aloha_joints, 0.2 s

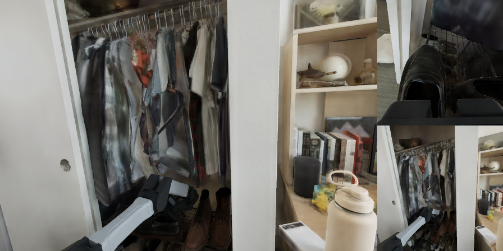R joints 8 178 143 -57 -61 -113, 504 203 -166, -15 86 -49, 90 32 30, 4. Camera -111 -440 492, 79 59 -18, 59 -80 -6
[0.147, 3.110, 2.496, -0.999, -1.059, -1.965, 0.06]

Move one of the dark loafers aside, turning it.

[0.129, 3.145, 2.539, -0.989, -1.074, -1.967, 0.00]
